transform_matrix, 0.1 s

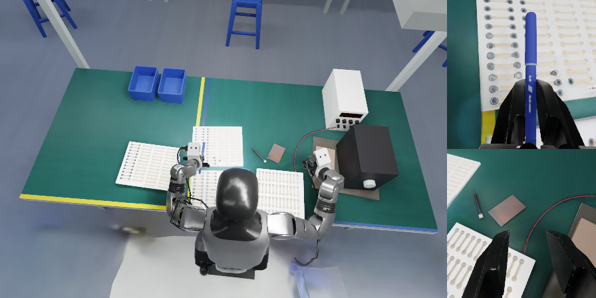R 301 -281 171, 73 36 -58, 44 -90 0, 36. L 326 161 62, 68 -19 -71, -5 -98 21, 9. Camera -188 42 1165, 46 2 -89, 9 -100 2
right matrix: 0.521 0.435 0.734 0.301 0.247 -0.900 0.358 -0.281 0.817 -0.005 -0.577 0.171; gripper: 0.036
left matrix: 0.733 -0.051 0.679 0.326 0.105 -0.977 -0.187 0.161 0.672 0.209 -0.710 0.062; gripper: 0.009

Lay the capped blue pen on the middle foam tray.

right matrix: 0.521 0.436 0.734 0.301 0.247 -0.900 0.359 -0.281 0.817 -0.005 -0.577 0.171
left matrix: 0.656 -0.363 0.661 0.320 -0.119 -0.915 -0.385 0.082 0.745 0.174 -0.644 0.074; gripper: 0.000
